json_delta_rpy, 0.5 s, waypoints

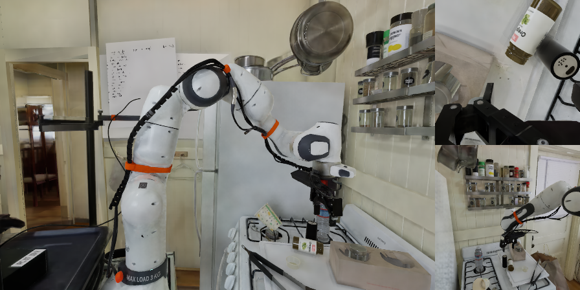R 605 19 189, 5 0 -100, 10 99 0, 86. Camera 64 -611 522, 22 97 -10, 98 -22 3

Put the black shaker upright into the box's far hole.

{"arm": {"position": {"x": -9.7, "y": 32.0, "z": -0.7}, "rotation": {"roll": -0.3, "pitch": -1.4, "yaw": 0.0}}}
